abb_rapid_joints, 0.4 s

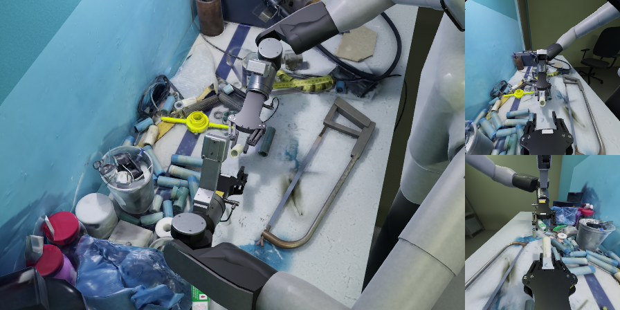R joints 50 37 -83 -66 56 -22 53, 420 21 102, -2 98 -22, 100 2 -1, 21. L joints -40 58 59 -85 -43 -3 -62, 412 118 144, 4 -89 -45, -100 -5 0, 43. Camera 193 732 1090, 19 -56 -81, -95 -32 0
T_ROB_R: MoveAbsJ [49.7,36.7,-82.8,-65.5,55.8,-21.9,52.8], vmax, fine, tool0;
T_ROB_R: g_MoveTo 21.1;
T_ROB_L: MoveAbsJ [-40.4,57.6,59.1,-84.6,-43.2,-3.3,-61.8], vmax, fine, tool0;
T_ROB_L: g_MoveTo 42.9;

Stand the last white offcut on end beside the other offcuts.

T_ROB_R: MoveAbsJ [48.7,35.8,-80.7,-64.4,54.8,-21.8,54.3], vmax, fine, tool0;
T_ROB_R: g_MoveTo 10.9;
T_ROB_L: MoveAbsJ [-40.6,53.3,59.6,-82.6,-43.1,-3.2,-60.8], vmax, fine, tool0;
T_ROB_L: g_MoveTo 44.1;
